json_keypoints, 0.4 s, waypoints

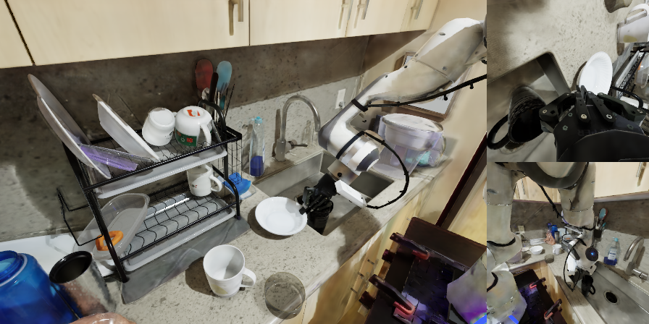R 485 -16 196, 37 50 -78, 48 62 62, 9. Camera 223 600 790, 57 -64 -52, -75 -66 -2
{"arm": {"points": [441.1, -75.7, 290.2, 478.5, -24.6, 187.2, 492.4, -6.5, 205.4]}}

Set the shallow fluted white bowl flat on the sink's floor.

{"arm": {"points": [441.9, -76.3, 296.0, 481.4, -23.5, 195.2, 491.1, -10.8, 207.7]}}
